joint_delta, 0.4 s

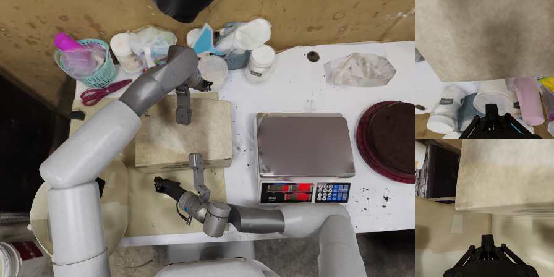R joints 35 23 -81 -118 100 -12 -49, 320 161 133, 53 69 -49, 13 -64 -76, 0. L joints -104 5 117 -48 23 -56 -33, 599 -3 200, 24 -22 -95, 31 94 -14, 0. Camera 174 8 975, 31 -2 -95, -7 -100 0

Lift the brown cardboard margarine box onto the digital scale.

R502501500499501500501500 L492544509479455510493500
